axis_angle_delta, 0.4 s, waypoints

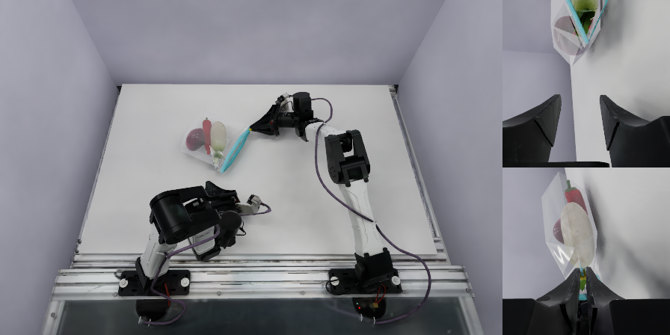R 533 11 54, 23 94 -25, -12 -23 -97, 8. L 280 147 60, 99 8 -12, -10 -23 -97, 44. Camera -170 29 967, 50 -1 -86, -1 -100 0

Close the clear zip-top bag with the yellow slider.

right position: -0.6 0.3 -0.7; rotation: 0.11 0.30 0.95 3.1; gripper: 0.0
left position: 0.0 0.0 0.0; rotation: -0.88 -0.48 0.00 0.1; gripper: 4.4
